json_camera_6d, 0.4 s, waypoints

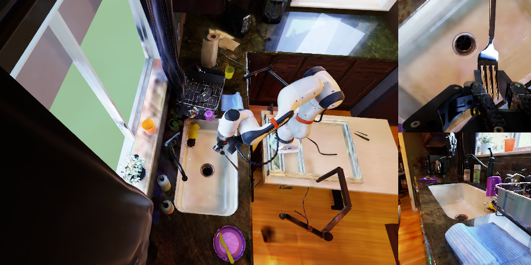R 124 97 1282, -7 52 85, -69 59 -42, 26. Camera 1428, 0 -47 -89
{"arm": {"position": [0.124, 0.097, 1.282], "rotation": [0.717, 0.620, -0.318, -0.693, 0.587, -0.419], "gripper": 0.026}}

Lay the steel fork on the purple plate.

{"arm": {"position": [0.134, 0.264, 1.237], "rotation": [0.588, 0.622, -0.517, -0.808, 0.479, -0.343], "gripper": 0.000}}
